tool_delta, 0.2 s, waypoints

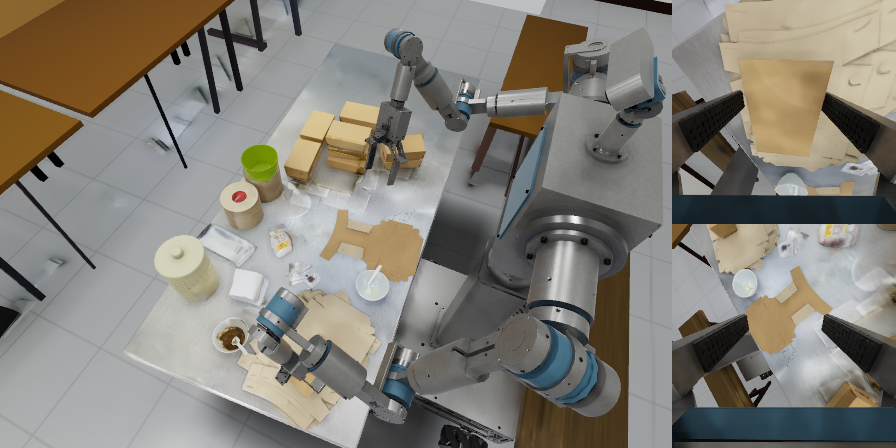R 123 860 742, -16 92 -37, -56 22 80, 92. L -78 1050 232, 17 99 3, -75 11 65, 93. Camera 1105, 0 83 56, 100 0 0

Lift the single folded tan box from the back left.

R500500500500500500502 L501501508494500502500
